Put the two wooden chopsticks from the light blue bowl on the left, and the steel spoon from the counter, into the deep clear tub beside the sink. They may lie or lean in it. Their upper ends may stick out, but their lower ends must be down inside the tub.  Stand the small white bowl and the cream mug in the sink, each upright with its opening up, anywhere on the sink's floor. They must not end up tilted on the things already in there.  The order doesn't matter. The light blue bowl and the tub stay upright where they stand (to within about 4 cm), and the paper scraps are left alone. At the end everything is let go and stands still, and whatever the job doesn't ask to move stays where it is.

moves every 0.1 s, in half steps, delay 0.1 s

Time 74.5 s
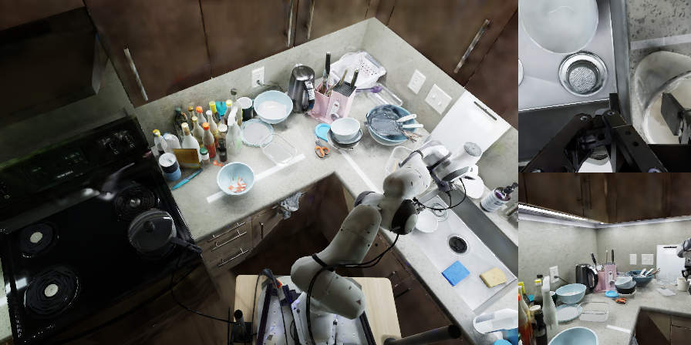C558 R709847448509599510462494592045e604763375

R505500506
R502500506
R501498504
R498498504
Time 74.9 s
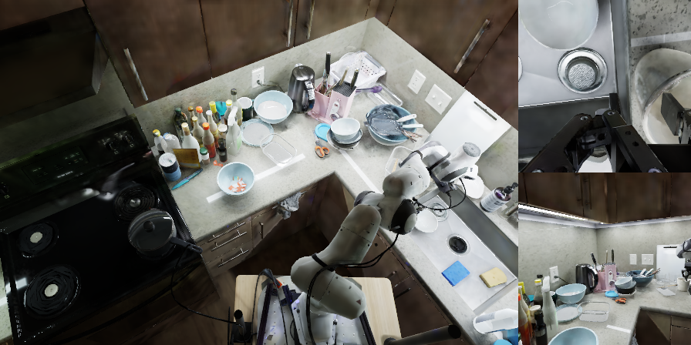C558 R709848449510599511461494592045e603763375

R498496501
R499496498
R500496497
R500496497
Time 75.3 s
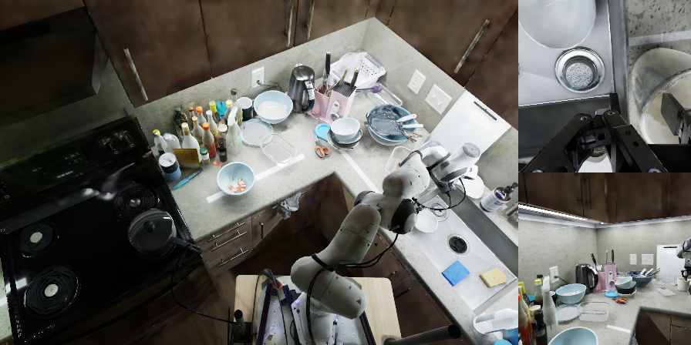C558 R709848449510599512461493592045e603763375

R499496498
R497496500
R497498500
hold
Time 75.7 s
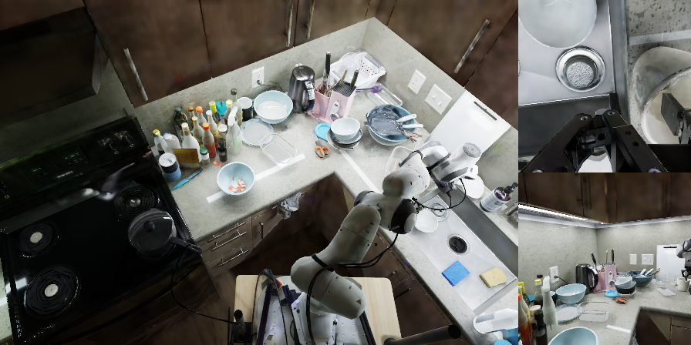C558 R710847449511599512461493592045e603763375

hold
hold
hold
R499500498498500501460
R499500498498500501460
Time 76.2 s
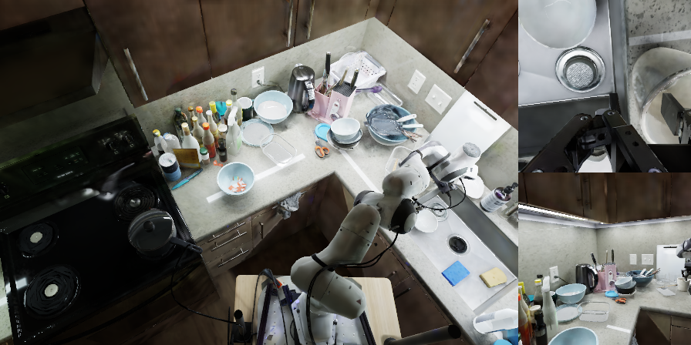C558 R709847449510599512461493592043e603763375

R499500498498500501460
R499500498498500501469
R499500498498500501478
R500500500498500501488
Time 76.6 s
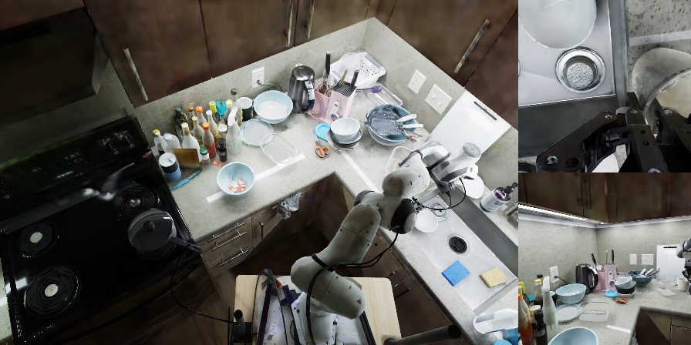C558 R709847449510599512461493592009e603763375

R500500500500500500495
R501500502500500500495
R501500502500500500495
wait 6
R504476492
R505454481
R505432471
